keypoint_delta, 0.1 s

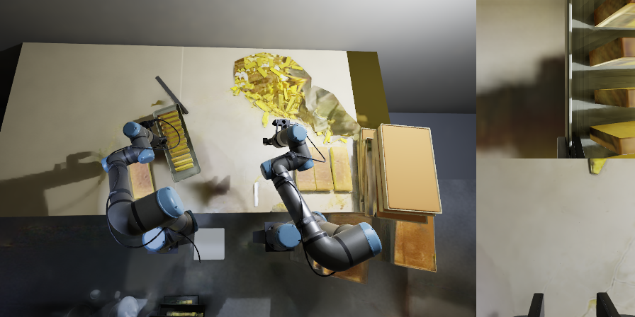R 240 1299 469, -19 96 20, 98 19 3, 43. L -342 1457 502, 26 96 11, 90 -28 33, 5. Camera 1566, 5 96 28, 100 -6 0

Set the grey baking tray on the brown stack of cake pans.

R493509507501500498492499497 L517502503497502496505499500
